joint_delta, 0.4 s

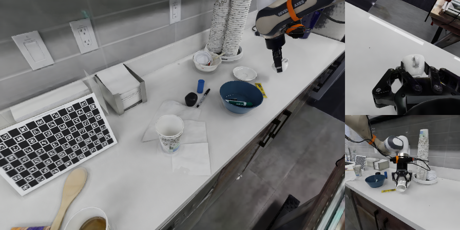R joints -3 31 -20 -97 -13 109 -44, 517 -282 77, -42 -25 -87, -49 87 0, 57. Camera 267 607 556, 52 -44 -73, -64 -77 1

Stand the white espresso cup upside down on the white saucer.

R440406544382629682414460
